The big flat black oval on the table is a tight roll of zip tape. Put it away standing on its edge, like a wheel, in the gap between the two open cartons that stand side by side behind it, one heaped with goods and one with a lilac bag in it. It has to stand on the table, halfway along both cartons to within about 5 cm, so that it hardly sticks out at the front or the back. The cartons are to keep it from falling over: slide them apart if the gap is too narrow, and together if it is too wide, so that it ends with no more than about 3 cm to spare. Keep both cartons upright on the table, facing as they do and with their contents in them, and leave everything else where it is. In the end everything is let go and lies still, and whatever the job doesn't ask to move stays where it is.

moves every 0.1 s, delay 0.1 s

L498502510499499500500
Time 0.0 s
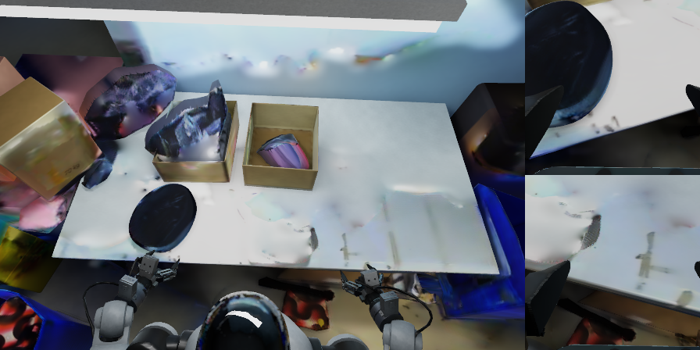C561 R582787314481561577598503521099e573737168 L420787326524560576595500469098e405740180

L495503520498498500500
L494503530497497500500
L492505534497496500500e464517536
L492505536497496500500e461512538
L491508533496496501500
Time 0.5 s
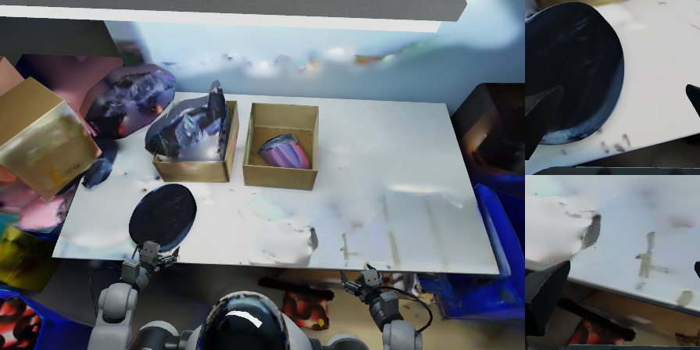C561 R582787314481561577598503521099e573737168 L417789340519564574597499475098e393746194

L492506535497496500500
L492507534496496500500e447479546
L490508534496496501500e453479548
L490508534496497501500
L490508534496496501500
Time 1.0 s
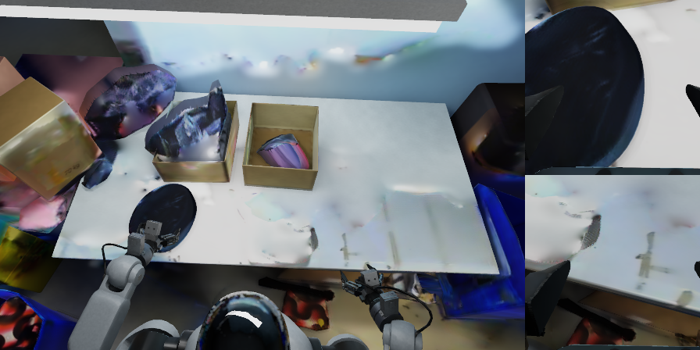C561 R582787314481561577598503521099e573737168 L414791358514569571598498482098e373741217

L489507535496495501500e475488549
L490507535496496501500e478486548
L488506535496496501500
L488506535497496500500
L489506536497496500500
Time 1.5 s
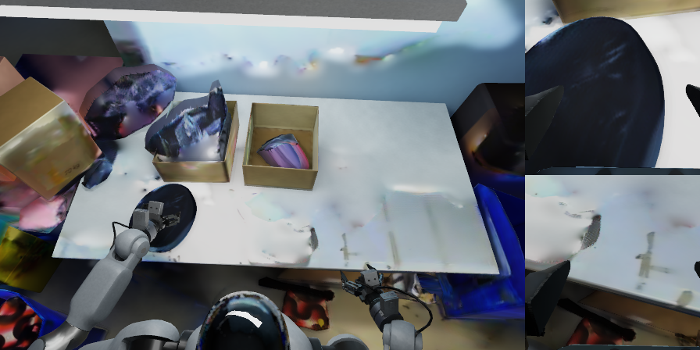C561 R582787314481561577598503521099e573737168 L410794376509573568599498489098e365737241

L489507536496495501500e493489545
L488508536496495501500e496490544
L488509536497496501500
L489511534497496501500
L492513533497497500500
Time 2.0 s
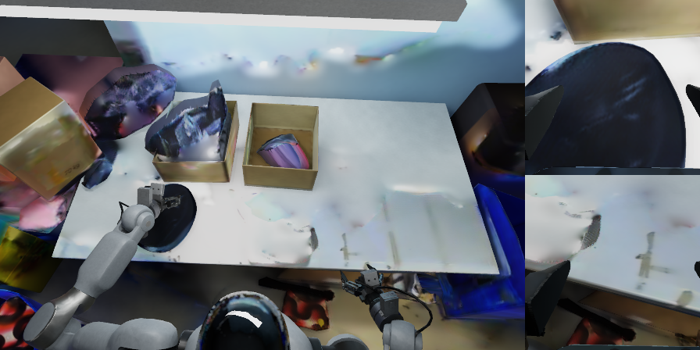C561 R582787314481561577598503521099e573737168 L407799394504577563600498496098e365736261

L492515533498497500500
L492515531498497500500
L494511519e504495522
L493507516
L495508515499499501500
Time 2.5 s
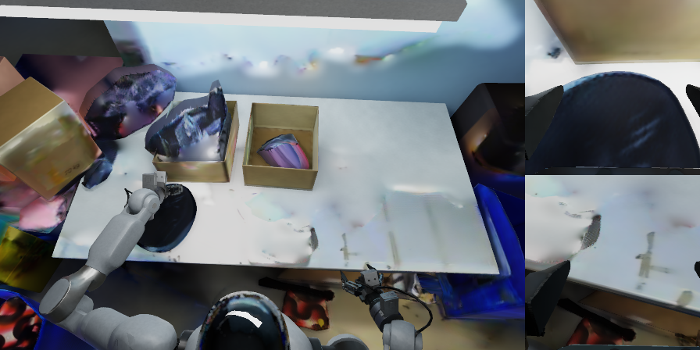C561 R582787314481561577598503521099e573737168 L405804406502579562600498499098e369736275

L497509515
L497508512499498500500e502491516
L496506509e499486514
L495503508
L496504506
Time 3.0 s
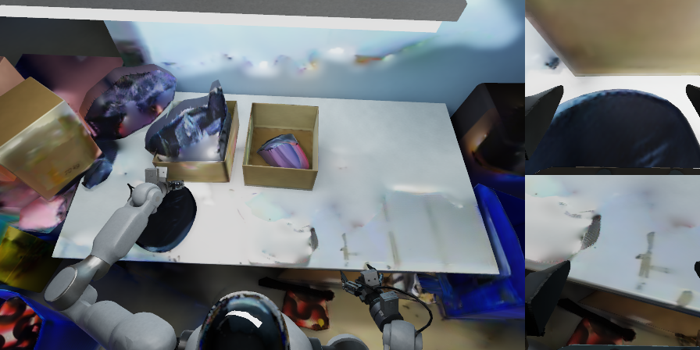C561 R582787314481561577598503521099e573737168 L405807412500579561600499501098e370734281

L498504506
L499504505e499488511
L499503506499499500500e498484512
L496502505
L497500504
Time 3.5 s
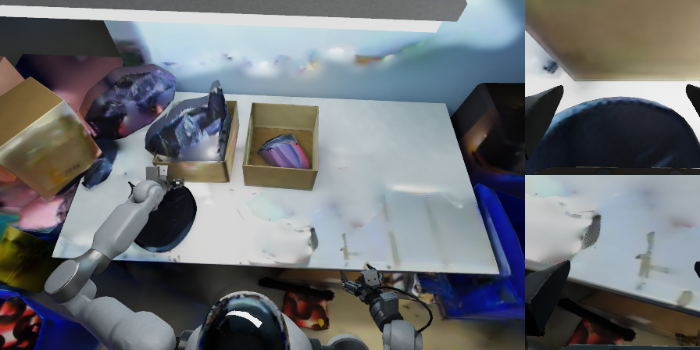C561 R582787314481561577598503521099e573737168 L404808415500580560600499502098e371731284

hold
hold
hold
L500510504
L499519508
L498525507
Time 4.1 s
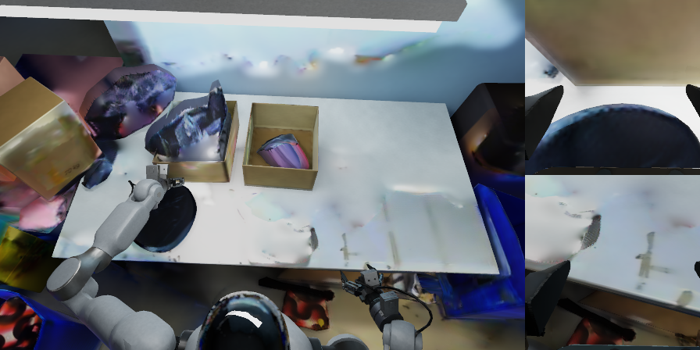C561 R582787314481561577598503521099e573737168 L405812417501580560600498501098e372731286

L495524506
L496523503e505498509
L497522501e504497509
L500513493499501501500
L504505486500503500500
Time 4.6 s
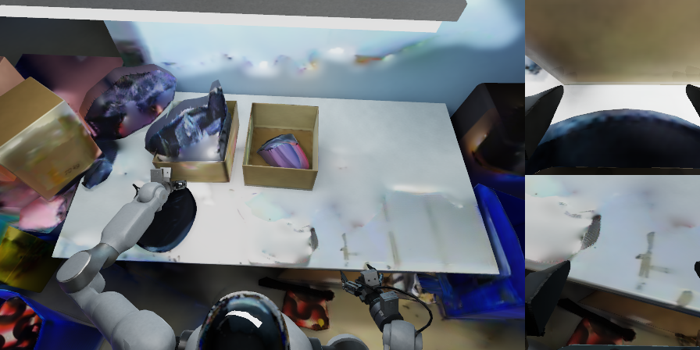C561 R582787314481561577598503521099e573737168 L404822418500580560600499501098e374732288

L509502476500507500500
L514506466499510500500
L516509460498511501500
L518511458498511501500
L519511456498511500500
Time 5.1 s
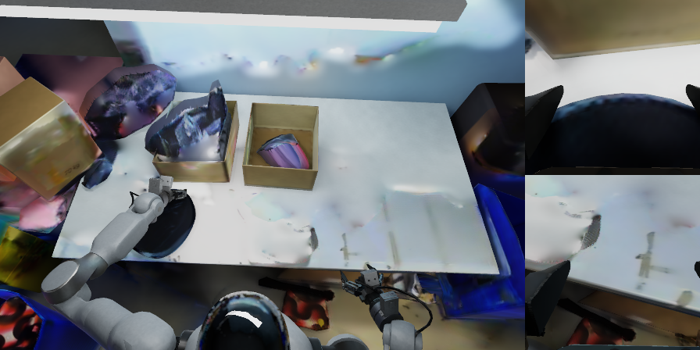C561 R582787314481561577598503521099e573737168 L409820406508578561599499487098e368728280

L518511454497511500500
L517512454497511500500
L517512454497512500500
L512512467497507500500
L510512467496506500500
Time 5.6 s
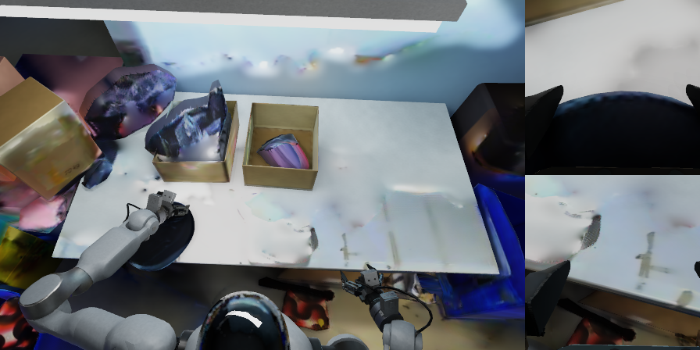C561 R582787314481561577598503521099e573737168 L414820390518578560596500471099e362721271

L512512462497508500500
L511512464497508500500
L509512471496505500500
L505493480499504504500
L503474485502504508500
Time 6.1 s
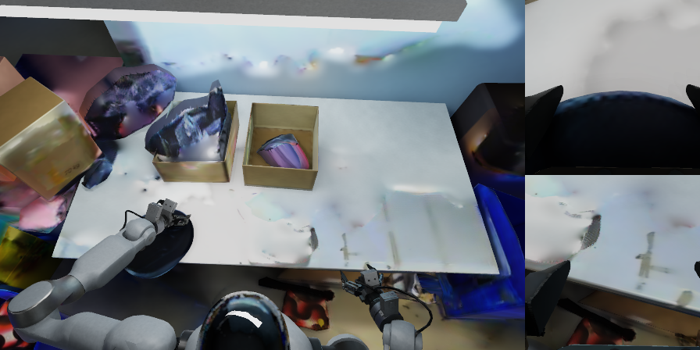C561 R582787314481561577598503521099e573737168 L417818377521579557592504461099e359715265

L503458494505503509500
L506450501507503508500
L506470500504503504500
L505489500
hold
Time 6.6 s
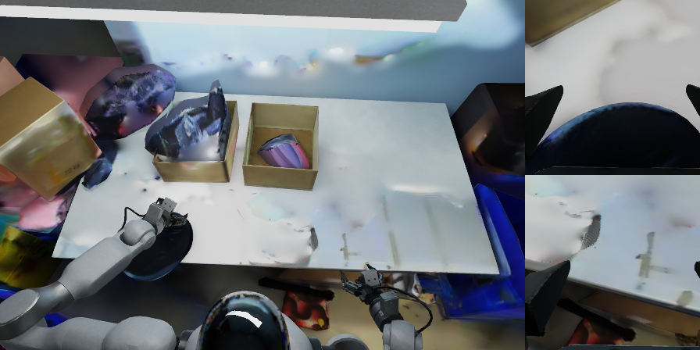C561 R582787314481561577598503521099e573737168 L417805377516577562590514459099e357710261

hold
hold
L512505492507500502500
L522510484513499505500
L527516476509500503500
L527513477510501503500
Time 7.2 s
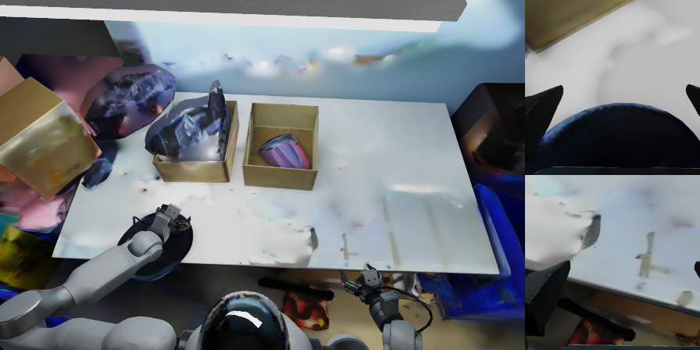C561 R582787314481561577598503521099e573737168 L423808373512569571590523462099e357712260

L524511478514501505500
L524514476509501503500
L517511474508501504500
L512506472512501508500
L512512471507501506500
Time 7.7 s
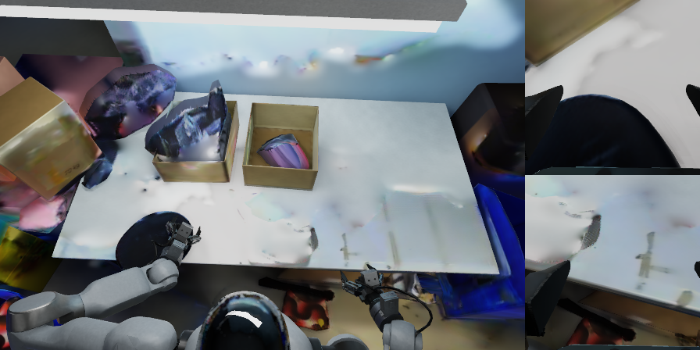C561 R582787314481561577598503521099e573737168 L430810363507551586586541469099e359719260

L506509470506501506500e503513492
L498502469509501509500e502510489
L500508465506501508500
L498505467506502508500
L494503465507502510500
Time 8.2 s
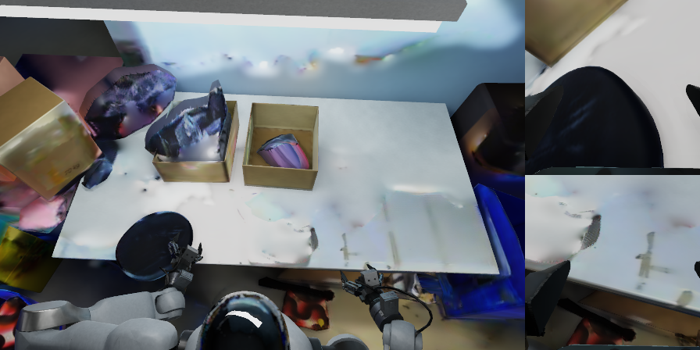C561 R582787314481561577598503521099e573737168 L431812348504538592579556474099e360725257

L491506461506501511500
L492506462506502511500
L490505463506502512500
L490506468505501511500e502509485
L488507469505501512500e503511482
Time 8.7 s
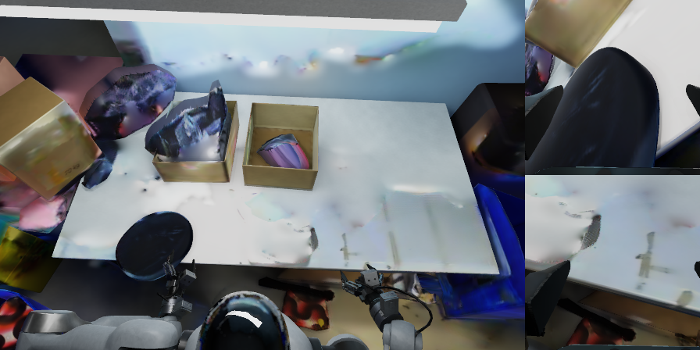C561 R582787314481561577598503521099e573737168 L426813331501526596565573480099e361728254

L483507469506500515500
L486508477503500511500
L485509481503500512500
L479508480505500517500e505510481
L475513475504499520500e507511471
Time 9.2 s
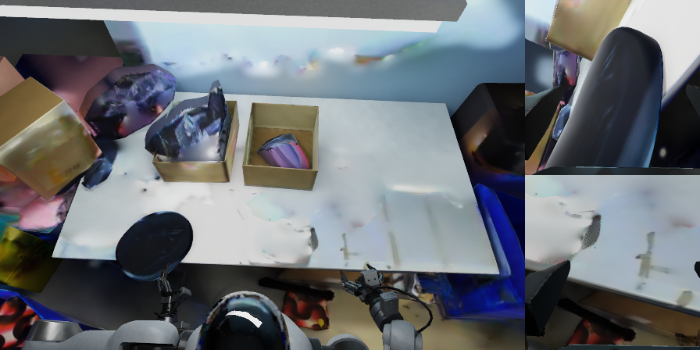C561 R582787314481561577598503521099e573737168 L418816320496516599545588488099e362733247

L471513476505498520500
L482508486503499512500
L483508488502499511500
L484505489503499512500e507505475
L482509485502498512500
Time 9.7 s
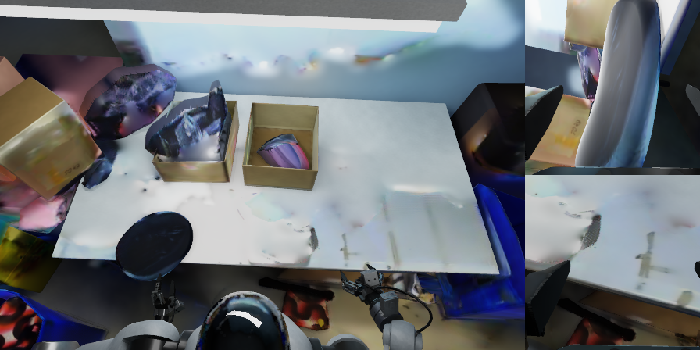C561 R582787314481561577598503521099e573737168 L408820313492507599522597495099e365736235

L487506491501499507500
L490503494501500506500
L491502494502500506500e506502481
L491504492502499506500e508504479
L491505493501499505500
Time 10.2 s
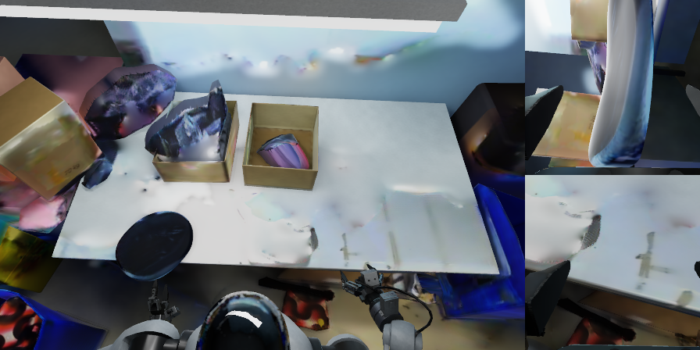C561 R582787314481561577598503521099e573737168 L403822309490502599510599499099e368739226

L493503495500499505500
L494502496501499504500e506501484
L494502495501500504500e508502480
L492503494500499504500
L493502496500499503500
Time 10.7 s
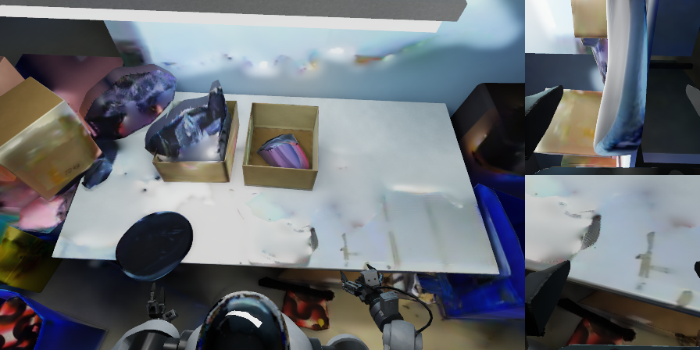C561 R582787314481561577598503521099e573737168 L400823307490500599504600500099e370740220

L497501498
L498500499e504500491
Le504500492
L498500499
hold
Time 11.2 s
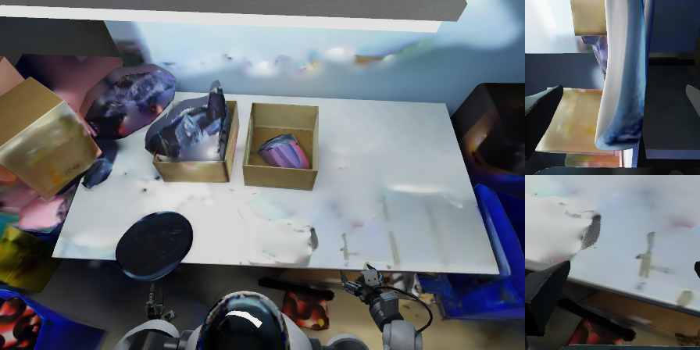C561 R582787314481561577598503521099e573737168 L400823307489500599503600500099e371740218

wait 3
L498500512
L496500524
L495498531e504505498
L496498528e506505493
L497499517
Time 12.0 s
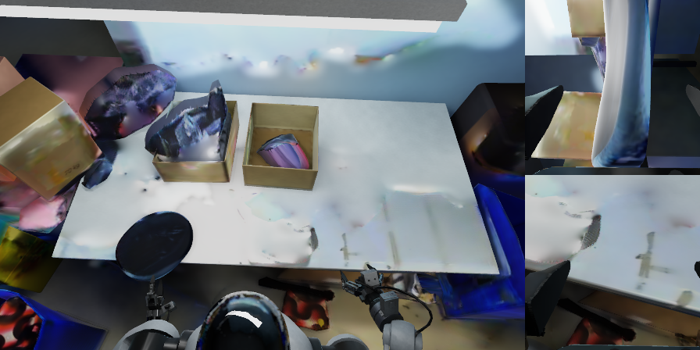C561 R582787314481561577598503521099e573737168 L398823317489500599503600500099e371741218

L498499514
L500500514
L499499514e506505494
L499499511e507505491
L498500507
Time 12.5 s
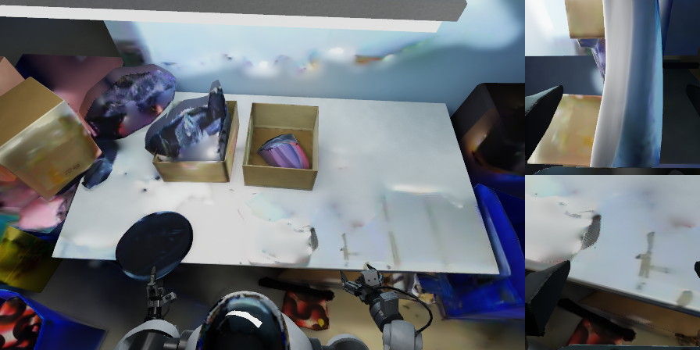C561 R582787314481561577598503521099e573737168 L398823323489500599503600500099e373742217

L499500505
L500500505
L500500506
L500500507e505504495
L499500507e506504494
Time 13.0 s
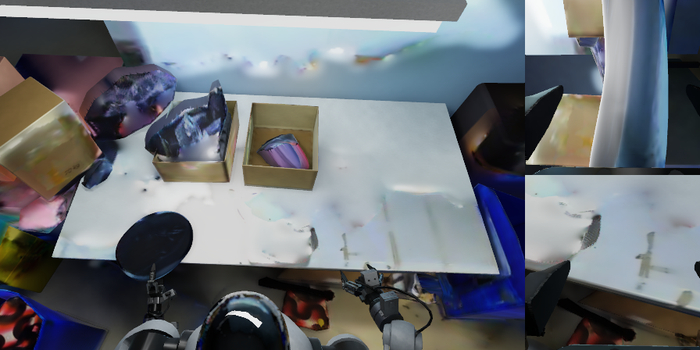C561 R582787314481561577598503521099e573737168 L398823326490500599503600500099e374743216

L498500503
L499501501500500501460
L500501499500500500460
L500501500500500500460
L500500500500500500460
